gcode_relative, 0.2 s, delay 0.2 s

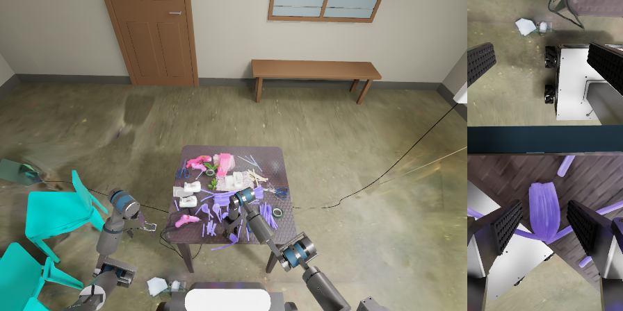R 490 -18 17, 0 1 -100, 70 -72 -1, 49. L 412 396 181, 0 -2 -100, 1 -100 2, 93. Camera -52 4 1290, 66 -2 -75, 0 -100 2

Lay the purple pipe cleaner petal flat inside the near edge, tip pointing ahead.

T1 G91 G1 X0.3 Y-0.3 Z-0.7 A0.0 B0.0 C0.0 S49.6
T2 G91 G1 X-0.3 Y0.1 Z0.2
